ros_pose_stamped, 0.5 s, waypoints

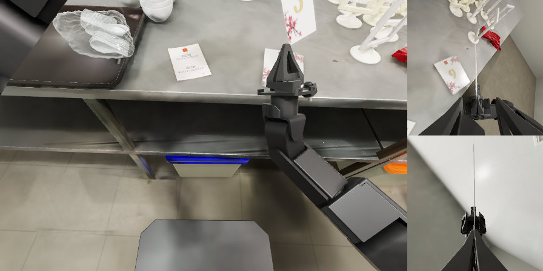R 562 -147 132, 69 10 71, 59 48 -64, 1. L 648 -61 285, 10 -83 -54, -61 -48 63, 40. Base. Camera 220 25 366, 50 -1 -87, 1 -100 2
right_pose: {position: {x: 0.5624, y: -0.1473, z: 0.1322}, orientation: {x: -0.230, y: 0.300, z: -0.452, w: 0.808}}
right_gripper: {position: 0.0007}
left_pose: {position: {x: 0.6485, y: -0.0612, z: 0.2852}, orientation: {x: 0.838, y: -0.263, z: 0.194, w: 0.436}}
left_gripper: {position: 0.0404}
base: {forward: 0.0000, left: 0.0000, turn_left: 0.000}

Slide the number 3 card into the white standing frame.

right_pose: {position: {x: 0.5635, y: -0.1484, z: 0.1338}, orientation: {x: -0.229, y: 0.300, z: -0.453, w: 0.807}}
right_gripper: {position: 0.0000}
left_pose: {position: {x: 0.6485, y: -0.0609, z: 0.2820}, orientation: {x: 0.838, y: -0.261, z: 0.191, w: 0.439}}
base: {forward: 0.0000, left: 0.0000, turn_left: -0.001}
